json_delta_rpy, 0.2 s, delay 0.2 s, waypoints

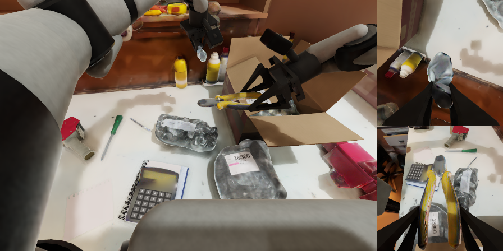R 363 -82 299, -3 77 -64, 100 4 0, 61. L 655 27 315, 34 -5 -94, -44 88 -20, 22. Base. Camera 63 60 517, 70 0 -72, 0 -100 0

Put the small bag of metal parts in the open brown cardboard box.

{"right": {"position": {"x": -0.6, "y": 0.2, "z": 0.4}, "rotation": {"roll": -0.2, "pitch": -0.5, "yaw": -0.3}, "grip": 0.33}, "left": {"position": {"x": 0.0, "y": 0.1, "z": 0.0}, "rotation": {"roll": 0.7, "pitch": 0.5, "yaw": 0.2}, "grip": 0.00}, "base": {"forward": 3.4, "left": -19.8, "turn_left": -0.6}}
